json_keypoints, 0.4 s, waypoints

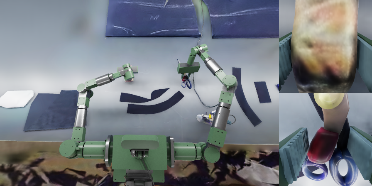R 558 -365 70, -27 -3 -96, 10 -100 0, 43. L 587 99 77, 26 2 -97, 8 -100 0, 53. Camera 47 1 1308, 29 0 -96, 1 -100 0
{"right": {"points": [590.5, -361.5, 185.2, 555.2, -333.3, 69.6, 561.2, -396.2, 69.7]}, "left": {"points": [556.6, 95.8, 192.6, 590.3, 62.4, 76.5, 584.5, 134.7, 76.7]}}

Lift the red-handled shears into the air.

{"right": {"points": [591.4, -362.1, 189.1, 558.2, -354.9, 73.6, 560.0, -374.8, 73.5]}, "left": {"points": [556.5, 95.8, 188.8, 587.8, 83.2, 72.5, 585.1, 115.1, 72.7]}}
